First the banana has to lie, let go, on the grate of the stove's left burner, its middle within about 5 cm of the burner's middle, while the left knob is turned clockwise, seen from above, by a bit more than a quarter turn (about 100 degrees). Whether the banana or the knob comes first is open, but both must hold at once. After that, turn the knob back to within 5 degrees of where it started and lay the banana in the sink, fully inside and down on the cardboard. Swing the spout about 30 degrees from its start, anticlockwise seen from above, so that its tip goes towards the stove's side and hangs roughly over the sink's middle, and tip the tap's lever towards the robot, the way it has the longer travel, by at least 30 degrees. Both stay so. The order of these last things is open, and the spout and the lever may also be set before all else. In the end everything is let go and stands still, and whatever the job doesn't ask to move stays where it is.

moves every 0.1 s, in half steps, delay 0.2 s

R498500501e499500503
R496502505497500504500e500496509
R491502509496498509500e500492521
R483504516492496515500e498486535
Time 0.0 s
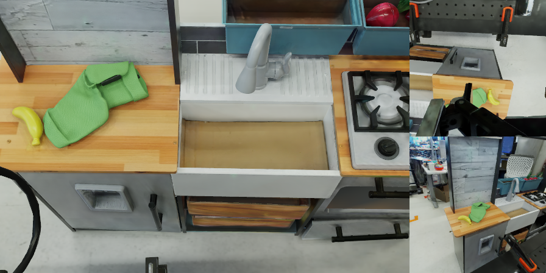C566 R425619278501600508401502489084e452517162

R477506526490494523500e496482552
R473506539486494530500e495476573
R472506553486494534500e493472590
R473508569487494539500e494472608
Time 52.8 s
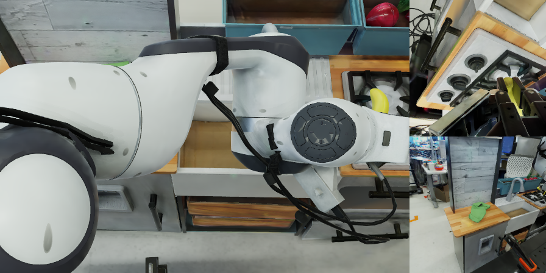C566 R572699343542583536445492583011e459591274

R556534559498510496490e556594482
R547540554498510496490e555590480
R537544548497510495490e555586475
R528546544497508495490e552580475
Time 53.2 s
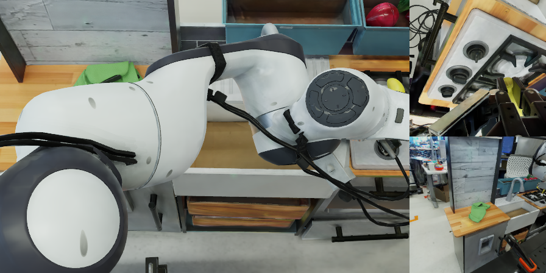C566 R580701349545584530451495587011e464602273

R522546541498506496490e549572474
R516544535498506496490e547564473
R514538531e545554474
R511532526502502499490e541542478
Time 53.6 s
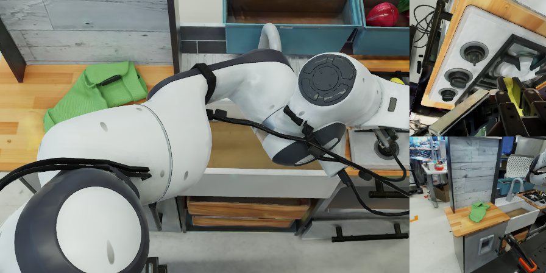C566 R582707353549584524456500590011e468611271

R509522522e535530481
R510512519e531518486
R509504518
R511500517
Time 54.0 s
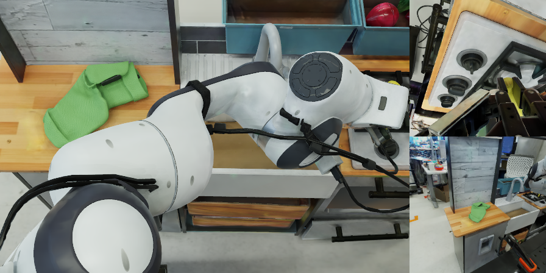C566 R583711355551583522458502591011e470617269

R510498515
R509498513
R508498511
R505500509
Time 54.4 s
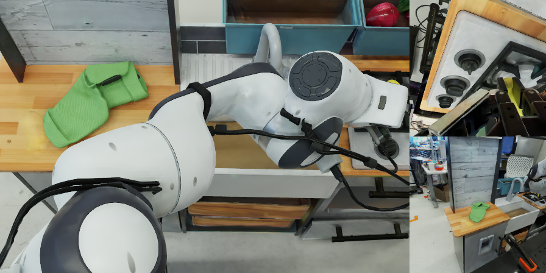C566 R583711356551583522458502591011e472618268

R500502504
R497502504
R496502500
hold
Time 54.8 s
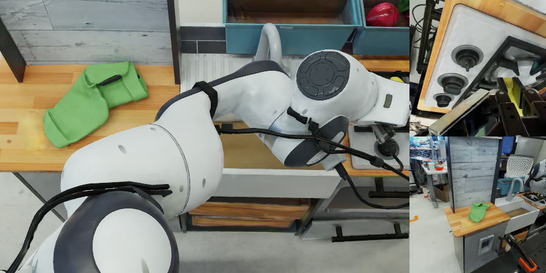C566 R584711357550583523458500591011e474618267

hold
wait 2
R502508499
R505518502
R509524504
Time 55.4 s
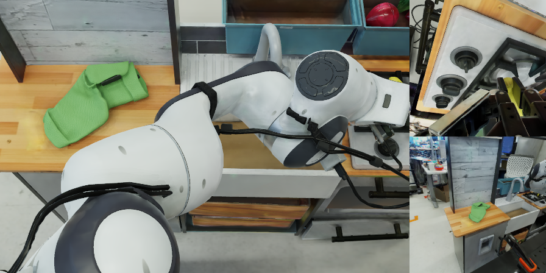C566 R584712357550583523457500590011e474618267

R513524511
R515522515
R514520518506502499490
R511510517507502501490
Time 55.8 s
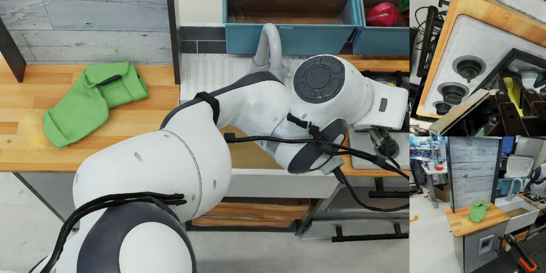C566 R584717356550584521457503590011e478619266

R508500516507502501490
R503502510505502502490
R499502507
R497502506504502503531
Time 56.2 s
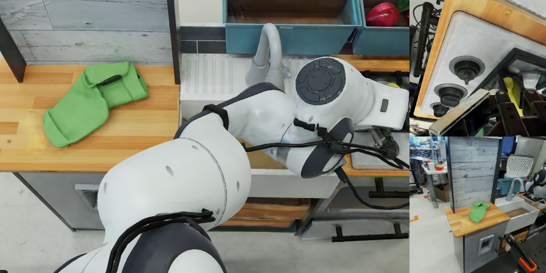C566 R586718357551583522457503590011e483621263

R496502505504502503531
R497502504503502501530
R501500502502502499521
R503496501502500499512
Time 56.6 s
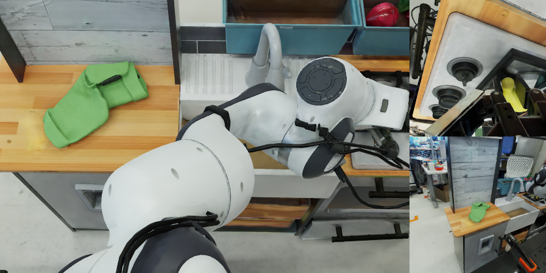C566 R586719358550584523457501590025e484621262

hold
hold
hold
hold
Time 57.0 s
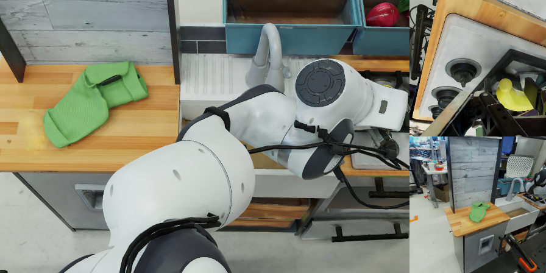C566 R586719358550583523458500591042e484621262

hold
hold
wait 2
R491484491
R482466487
